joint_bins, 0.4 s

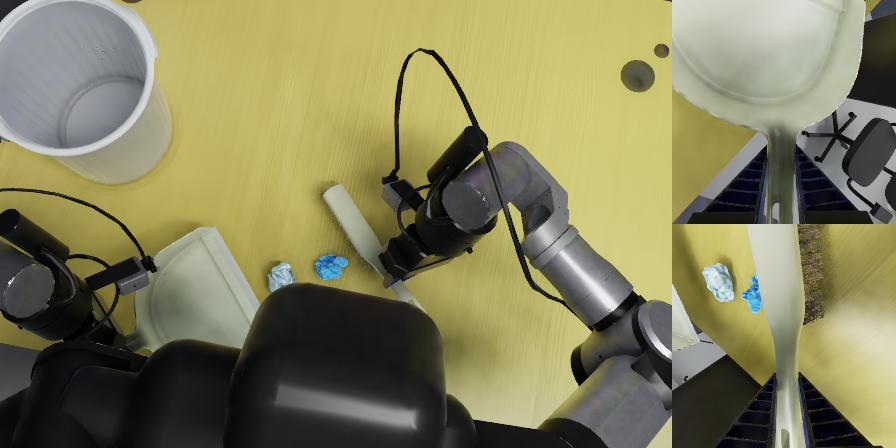R joints -47 -42 47 -97 -84 90 -72, 245 -79 93, -34 36 -87, 48 -73 -48, 22. L joints 34 53 18 -137 81 94 111, 70 280 122, -18 -41 -89, -59 -68 44, 26. Camera 80 -23 1300, 19 4 -98, 19 -98 0

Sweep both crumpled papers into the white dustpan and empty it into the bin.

130 125 138 128 129 117 126 0 116 130 91 152 106 107 134 0
